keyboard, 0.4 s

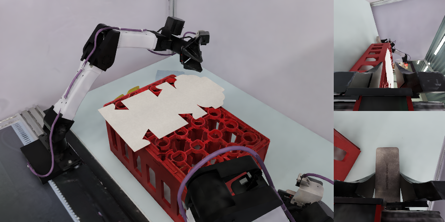R 354 775 451, 40 52 76, 89 -2 -46, 67. L 123 582 944, 76 5 -65, -6 -99 -14, 39. Camera 817, 0 65 76, 100 -1 0

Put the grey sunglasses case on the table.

R> d1 r1 x41 L> w1
